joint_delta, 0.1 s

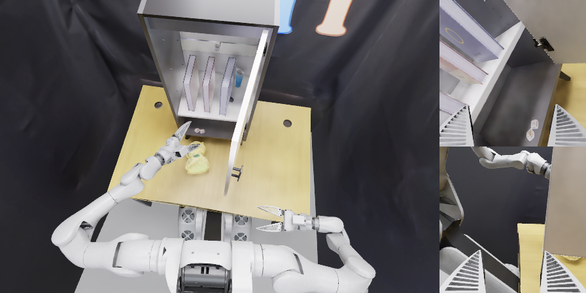R joints -115 -75 -15 -79 64 62 78, 156 -228 231, 8 98 -20, 100 -8 1, 88. L joints 80 72 13 -134 -13 22 -10, 549 115 318, 73 -53 -43, -65 -35 -68, 119. Camera 51 -27 1420, 37 0 -93, 4 -100 1

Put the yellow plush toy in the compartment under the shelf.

R500500500500500500500502 L462507534521577474425501
